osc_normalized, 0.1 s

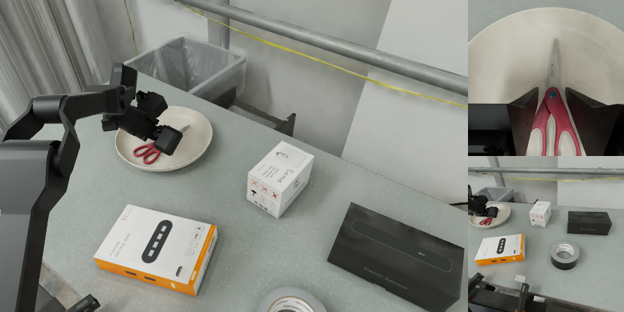R 536 281 25, 58 -2 -81, -4 -100 0, 36. Camera 110 -232 581, 60 40 -70, 56 -83 0

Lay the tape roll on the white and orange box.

[-0.005, -0.002, 0.028, 0.000, 0.000, 0.000, 0.14]
